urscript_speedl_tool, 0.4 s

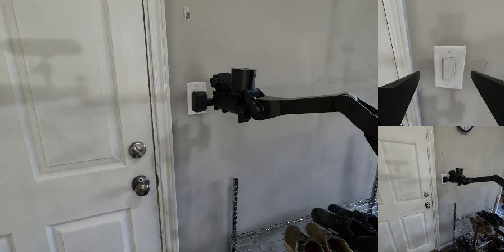R 54 111 794, -50 -5 86, 87 0 50, 85. Camera 526, -1 26 96, 100 3 0

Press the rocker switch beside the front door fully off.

halt
